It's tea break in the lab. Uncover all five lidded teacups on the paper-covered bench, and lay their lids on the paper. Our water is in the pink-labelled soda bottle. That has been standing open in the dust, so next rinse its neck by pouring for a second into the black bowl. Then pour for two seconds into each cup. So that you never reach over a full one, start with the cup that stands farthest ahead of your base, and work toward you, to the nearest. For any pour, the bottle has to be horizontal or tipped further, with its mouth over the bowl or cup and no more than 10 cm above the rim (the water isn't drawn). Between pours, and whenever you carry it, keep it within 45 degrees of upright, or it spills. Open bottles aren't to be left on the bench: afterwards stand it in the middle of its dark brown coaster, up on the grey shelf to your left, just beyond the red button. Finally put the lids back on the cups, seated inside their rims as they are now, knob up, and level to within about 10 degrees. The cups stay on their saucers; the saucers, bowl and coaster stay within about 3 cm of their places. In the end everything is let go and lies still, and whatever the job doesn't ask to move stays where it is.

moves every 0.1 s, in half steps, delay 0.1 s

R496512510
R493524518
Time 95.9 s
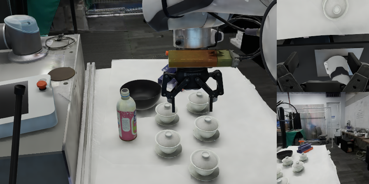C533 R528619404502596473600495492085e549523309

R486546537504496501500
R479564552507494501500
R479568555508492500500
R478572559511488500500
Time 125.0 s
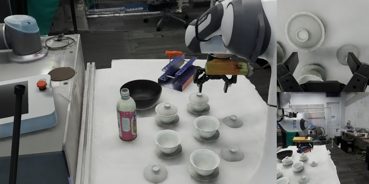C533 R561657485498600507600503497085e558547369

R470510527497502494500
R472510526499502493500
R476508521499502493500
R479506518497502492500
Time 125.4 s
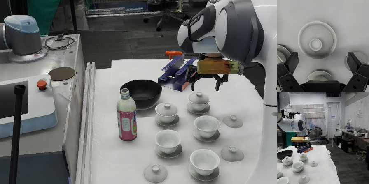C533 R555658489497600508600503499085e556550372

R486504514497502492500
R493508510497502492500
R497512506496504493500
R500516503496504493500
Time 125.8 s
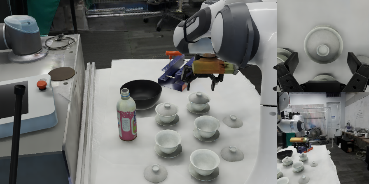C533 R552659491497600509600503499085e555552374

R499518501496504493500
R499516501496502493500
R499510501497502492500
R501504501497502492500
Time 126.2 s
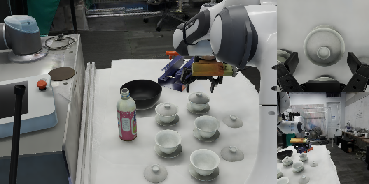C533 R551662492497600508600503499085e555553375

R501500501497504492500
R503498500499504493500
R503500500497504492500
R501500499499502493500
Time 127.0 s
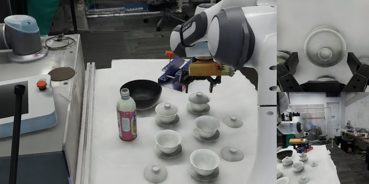C533 R551662492500600507600500498085e554554375

hold
hold
hold
hold
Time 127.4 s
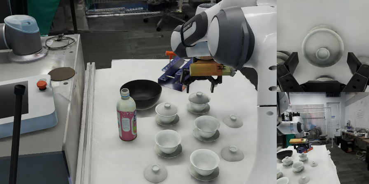C533 R552662492501600507600500497085e554554375

R499500499500500500460
R500500500500500500460
R500500500500500500460
R500500500500500500460
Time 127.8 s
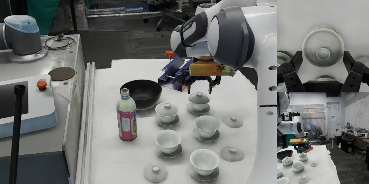C533 R552662492501600507600500498069e554554375

R500500500500500500460
R500500500500500500460
R500500500500500500460
R500500500500500500462
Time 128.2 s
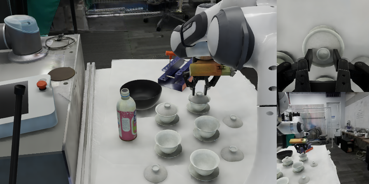C533 R552662492501600507600500498034e554554375

R500500500500500500471
R500500500500500500475
R500500500500500500475
R500486500500500500475
R500470500
R510454501
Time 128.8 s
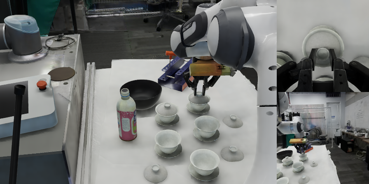C533 R552662492501600507600500498025e554554375

R517440500
R547444498499504501490
R571454497
R561470496500504503490
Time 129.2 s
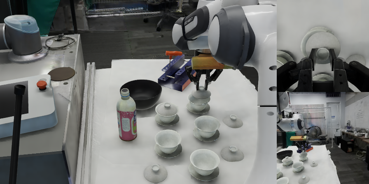C533 R555656493502600507600499496025e555553375

R569486495500504503490
R572498495501504504490
R568500497500504506490
R572510501500504506490
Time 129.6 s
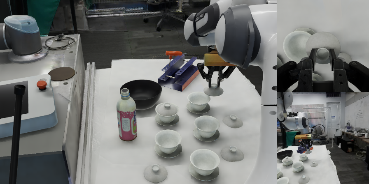C533 R567654493503600507600497492025e558553374

R576518505500506506490
R564522507501504507490
R561538510501504507490
R557550511501504507490
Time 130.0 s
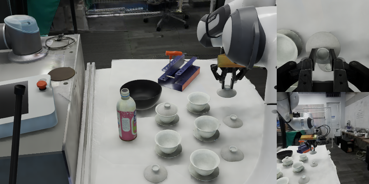C533 R579657492504600506599496489025e562554375

R542544514504504507490
R531550517504502507490
R520550520506500508490
R513548518507500507490
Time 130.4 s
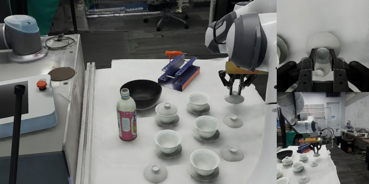C533 R586664492504600504599496486025e564558377

R510542518507500507490
R507530516507500507490
R504522516507498507490
R501518516507498507490
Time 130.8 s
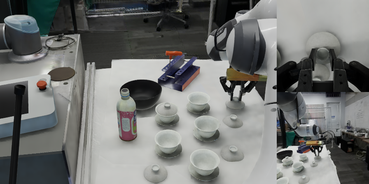C533 R588670492504600504599496485025e565561379

R501518516507498507490
R500518514507500507490
R500520514507500507490
R501520513507500507490
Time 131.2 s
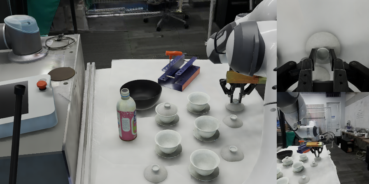C533 R588673492504600504599496486025e565563380

R501516513507500507490
R501510513507500507490
R501506513506500506490
R501502513506498506490
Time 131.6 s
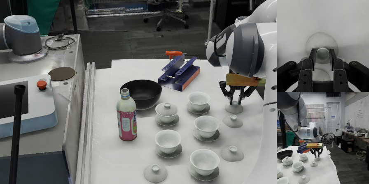C533 R588675492504600504599497486025e566564381

R501502513506498506490
R500502511506498506490
R500502511506500506490
R501502510506500506490
R501500507504500504490
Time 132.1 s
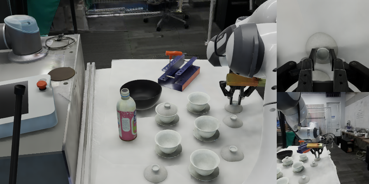C533 R588675493503600506599498486025e566564381

hold
hold
R493500501
R494500500
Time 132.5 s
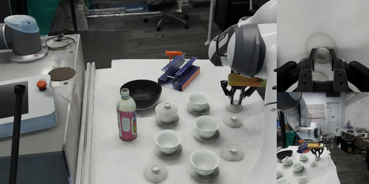C533 R589675494502600507599499486025e566564381

hold
hold
hold
hold
R500498497500500500540
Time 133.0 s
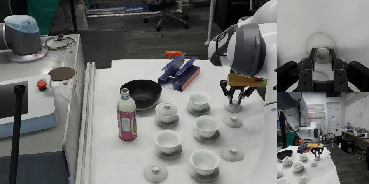C533 R588675494501600507599500486025e566564381

R499498499500500500540
R499486499500500500540
R497472497500500500540
R489448492499500501540
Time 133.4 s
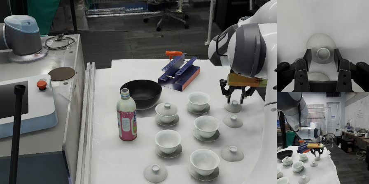C533 R588675494501600507599500486046e566564381

R477428483497498500535
R456422468496496501527
R440426452494494500519
R425444437492492500510
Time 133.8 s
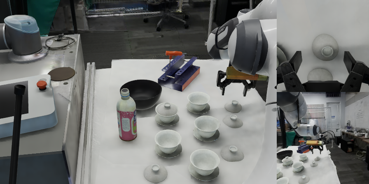C533 R585667496500600509599501487079e566561379

R415460424490492499500
R418474421490492496500
R418480421490494496500
R419484423491494494500
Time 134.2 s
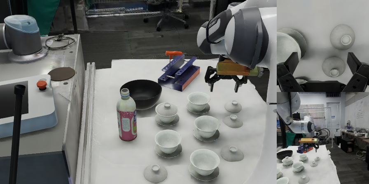C533 R573662491498600508600502493085e562554375

R419484425491492494500
R419484431493492493500
R418484438493490493500
R419484442494490492500
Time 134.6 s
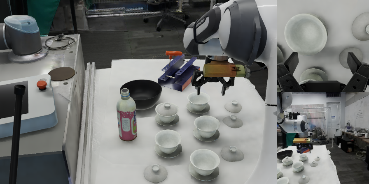C533 R559661485497600504600503498085e558549371

R418484447494492492500
R419484451494492492500
R419484454494492492500
R419486459494492492500
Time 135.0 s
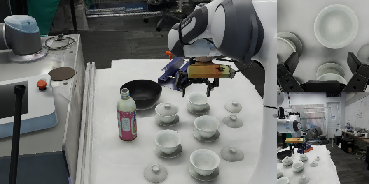C533 R544660481497600503600503504085e554547369

R421488461494494492500
R426488464493496490500
R452490466493498490500
R462492470494500492500
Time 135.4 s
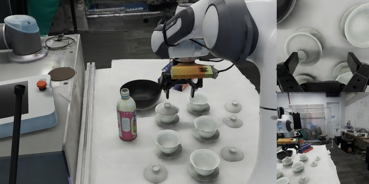C533 R530659479496600502600504509085e550546369

R472494475496500490500
R476496479496500490500
R477498480496502490500
R480500480496502490500
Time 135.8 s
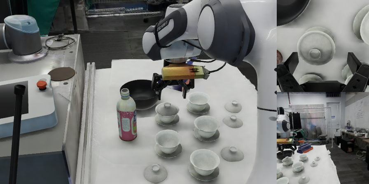C533 R523659478496600501599503510085e547546369

R489500483496502490500
R496506484497502492500
R503512486497502492500
R504518487497502492500
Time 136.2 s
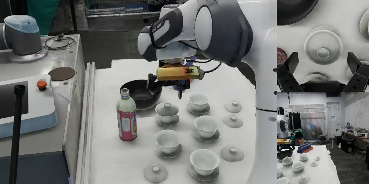C533 R519659477497600501599503510085e546546369

R504522487497502492500
R503522489497502492500
R501516490497502492500
R503510492500502492500
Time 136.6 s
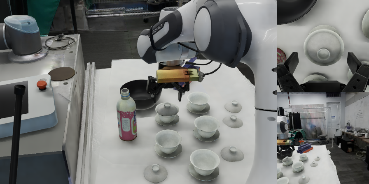C533 R519661476497600500599503510085e546547369

R504506496500502492500
R506504494500502492500
R507502496500502492500
R507502496500502492500
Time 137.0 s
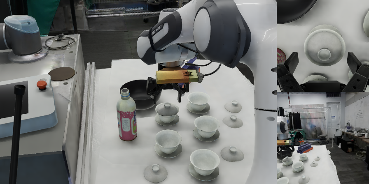C533 R519662476497600500599503510085e546547370

R504502496500502494500
R503502494
R504502496
R507502496
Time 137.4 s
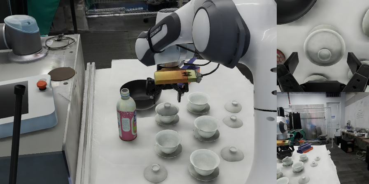C533 R519662476499600500600501509085e546547370

R507502496
R504500496
hold
hold
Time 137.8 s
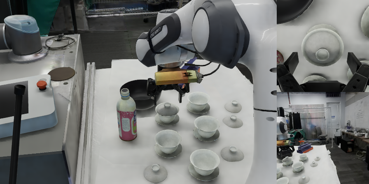C533 R520662476500600500600500509085e545547370

hold
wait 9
R500498497500500500460
R500498497500500500460
R500498497500500500460
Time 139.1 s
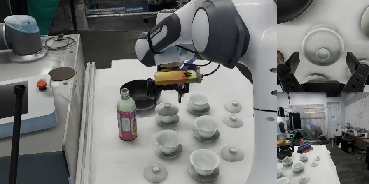C533 R520662475500600500600500509077e545547369

R500498500500500500460
R500500500500500500460
R500500500500500500460
R500500500500500500460
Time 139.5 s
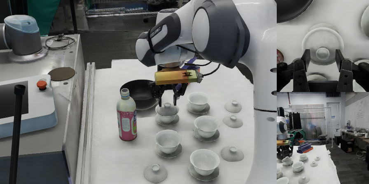C533 R520662475500600500600500509042e545547369

R500500500500500500462
R499500501500500500471
R499500501500500500475
R499500501500500500475
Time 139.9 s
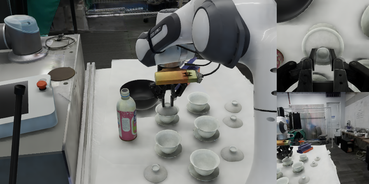C533 R520662475500600500600500509025e545547369

R499484501500500500475
R499468501
R497456489
R493448476500496500490
R487456448500490500490
R481468422499482501490
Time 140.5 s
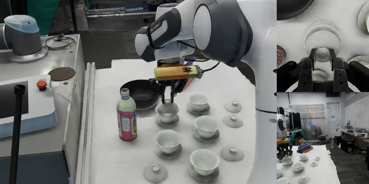C533 R520657474501600500600499510025e545544366

R481478417499480501490
R478486408500474503490
R477490407501470504490
R477492412503470503490
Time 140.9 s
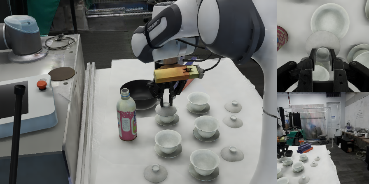C533 R517654462502600498598498520025e545538359

R467492414504468504490
R460492415504464504490
R457492424504464504490
R446490429504464504490
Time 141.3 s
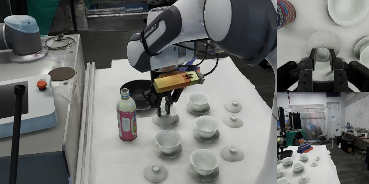C533 R513653449502600498593499535025e545533350

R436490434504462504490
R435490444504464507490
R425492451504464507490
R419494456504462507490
